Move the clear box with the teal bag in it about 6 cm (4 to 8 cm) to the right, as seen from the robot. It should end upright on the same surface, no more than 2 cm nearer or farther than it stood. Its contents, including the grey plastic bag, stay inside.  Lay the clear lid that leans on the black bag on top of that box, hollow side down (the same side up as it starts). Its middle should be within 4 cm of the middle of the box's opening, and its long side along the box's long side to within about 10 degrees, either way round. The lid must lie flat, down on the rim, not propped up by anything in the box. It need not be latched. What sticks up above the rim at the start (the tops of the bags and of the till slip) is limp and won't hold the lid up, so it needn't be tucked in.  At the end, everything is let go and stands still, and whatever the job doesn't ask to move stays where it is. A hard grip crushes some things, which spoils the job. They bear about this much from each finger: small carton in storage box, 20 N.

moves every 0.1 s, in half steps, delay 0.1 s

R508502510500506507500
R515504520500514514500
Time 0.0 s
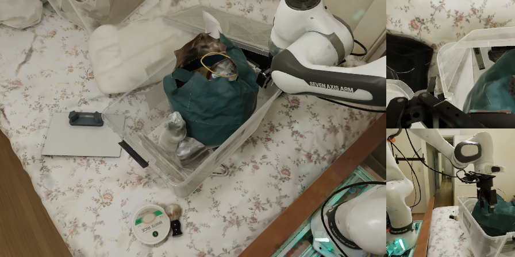C563 R561684389510598518425519437088e613579281

R530510542500528529495
R543516558499538540495
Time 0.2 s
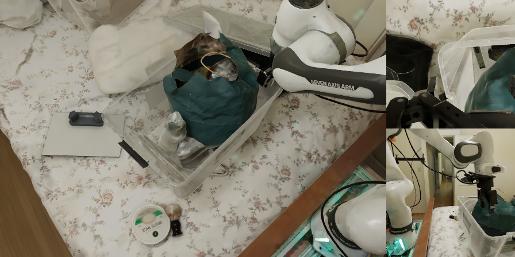C563 R562684390507598517422516439087e614579282

R556522571500546550493
R562526580501550556500
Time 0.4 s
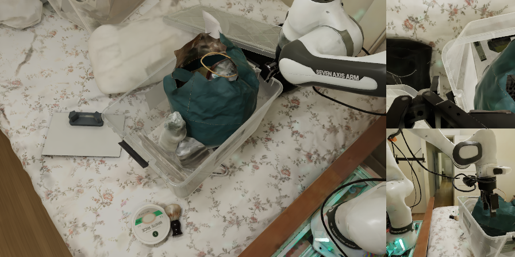C563 R565685394498599517415507448082e615579283

R562528583500550560493
R561530582500550560495
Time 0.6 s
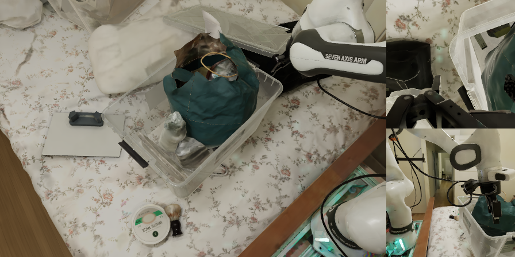C563 R569687400486597517408494460079e615579285

R555532580499548562492
R549534578499548562500
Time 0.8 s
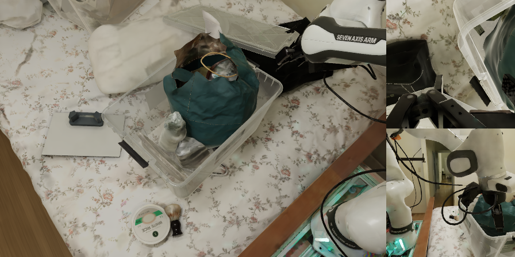C563 R575689406472594520406478474074e616579288

R540536577498544564492
R536536579498542564495
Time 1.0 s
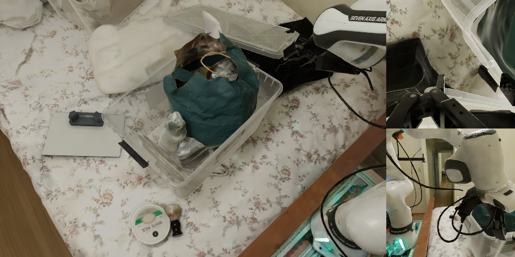C563 R579692410459588523409461486070e616579292

R530538581498538564494
R527538578499534567500
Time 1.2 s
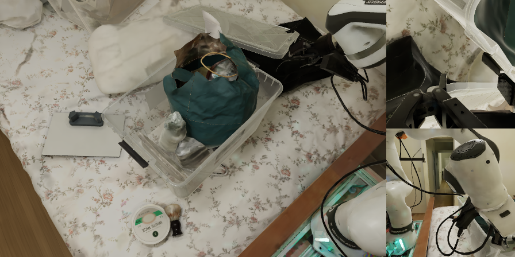C563 R582695414447580528416445498065e614580297

R524538576498532568500
R526540576499532569500
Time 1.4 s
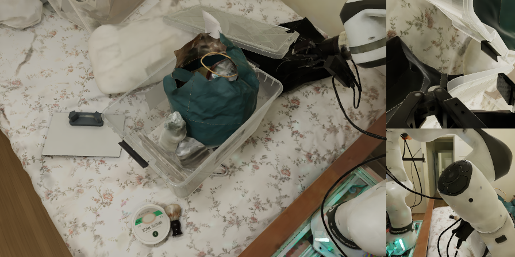C563 R583698418436570533428431507063e612581304

R529544572499534569495
R529546568499534569495
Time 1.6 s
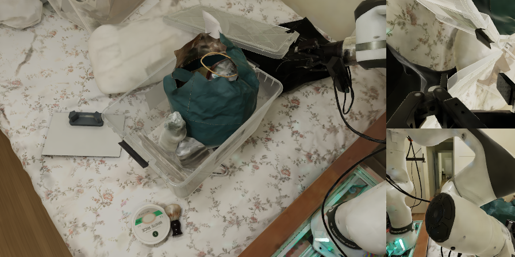C563 R584700422427557538443419514063e609584312

R526550561499532569494
R523550556498532571500
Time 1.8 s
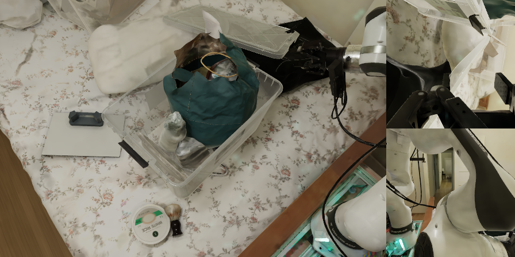C563 R586703426422543545461410519058e607588321

R519552551500532572500
R515552546499530574500
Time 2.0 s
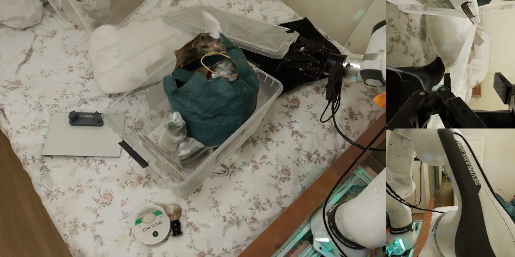C563 R588707429420529552480405523057e606593329

R512550539500528572500
R512546537499526569500
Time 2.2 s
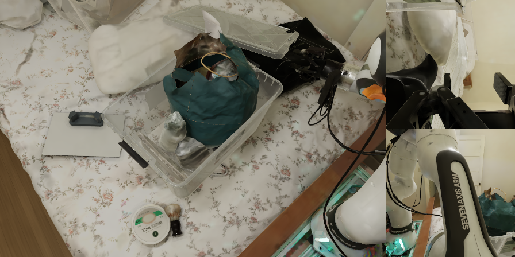C563 R588710431420514559500403524057e606600338

R510536531500520558500
R508524527499514548500
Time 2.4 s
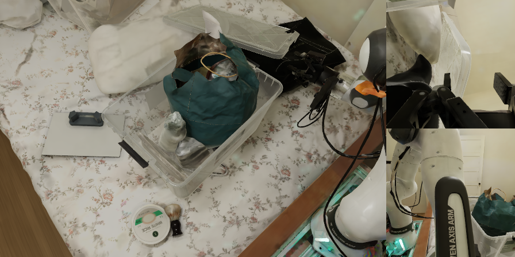C563 R589714432423502564517404523057e608607345

R506508523499508531500
R505496521499504519500
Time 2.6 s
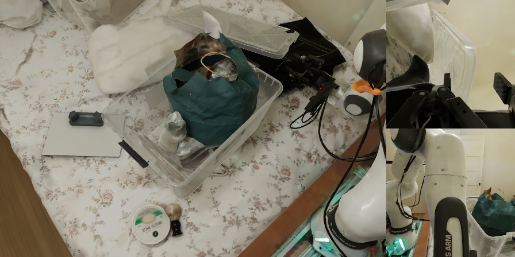C563 R589717433426494567528407523057e609612349

R508488517499502512500
R507484514501502510500
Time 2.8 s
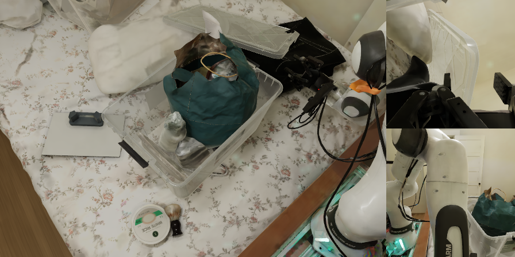C563 R589718434426492567530407523057e610614351

R507486512501502510500
R508488510500502507500
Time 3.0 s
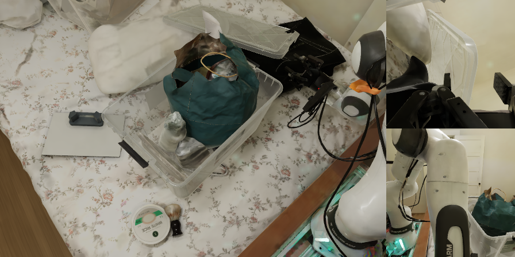C563 R589718434426492567531408523057e610614351

R507492507500502507500
R504496505
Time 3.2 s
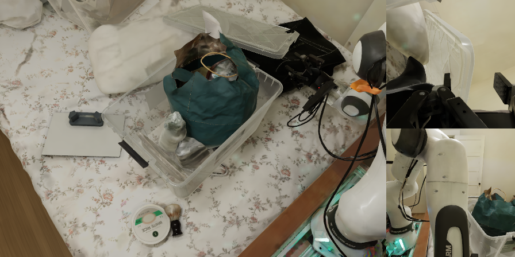C563 R589717435427490568533408522057e610614351

hold
hold
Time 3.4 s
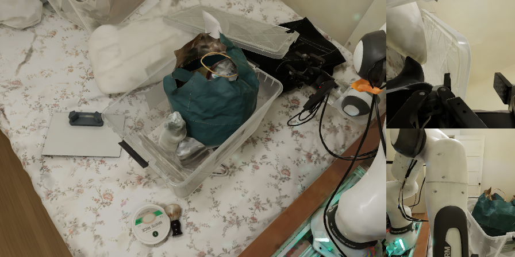C563 R590716436427489568534409522057e611614351

hold
hold
